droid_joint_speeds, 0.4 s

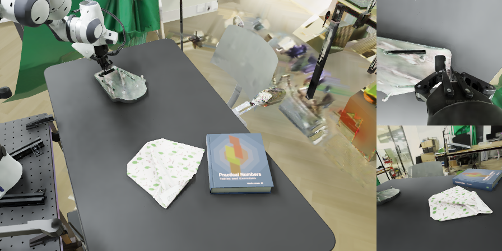R joints 35 47 15 -98 -17 145 36, 438 508 14, 1 2 -100, -38 92 2, 16. Camera 384 -771 909, 24 65 -72, 94 -35 0

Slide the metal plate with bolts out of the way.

[0.19, 0.18, -0.01, 0.34, 0.00, -0.16, 0.13, 1.00]
